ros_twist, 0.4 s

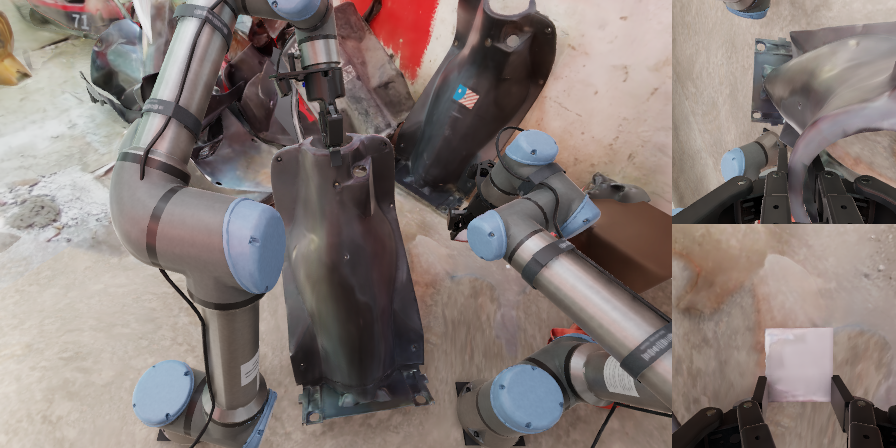R 361 -289 221, 3 10 -99, -7 -99 -10, 49. L 392 33 444, -64 -17 -75, 73 17 -66, 17. Camera -134 40 980, 57 -2 -82, 1 -100 3

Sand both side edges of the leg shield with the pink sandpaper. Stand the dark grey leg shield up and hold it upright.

right_twist: {linear: {x: 0.012, y: 0.049, z: 0.030}, angular: {x: 0.06, y: -0.03, z: 0.21}}
right_gripper: {position: 0.038}
left_twist: {linear: {x: 0.000, y: 0.025, z: 0.049}, angular: {x: 0.03, y: -0.15, z: 0.06}}
left_gripper: {position: 0.000}
